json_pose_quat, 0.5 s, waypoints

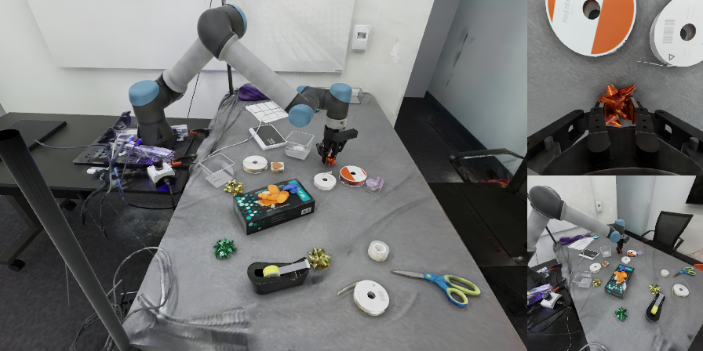R 753 -71 32, -1 0 -100, -87 -50 1, 31. Camera 566 -1029 683, -7 78 -62, 100 8 0
{"arm": {"position": [0.753, -0.071, 0.032], "rotation": [0.001, 0.865, -0.502, -0.005], "gripper": 0.031}}

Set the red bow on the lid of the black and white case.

{"arm": {"position": [0.680, -0.025, 0.147], "rotation": [0.002, 0.875, -0.485, 0.000], "gripper": 0.000}}
